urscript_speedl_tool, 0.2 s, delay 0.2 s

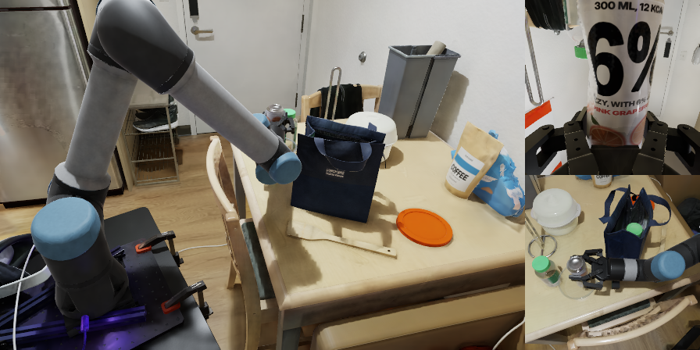R 51 472 1033, 8 -17 98, -100 3 9, 54. Camera 675, 1 57 82, 100 -2 0

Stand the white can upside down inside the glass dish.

speedl(in_tool([0.056, 0.004, -0.009, 0.00, 0.00, 0.00]), a=5)
rq_move(93)
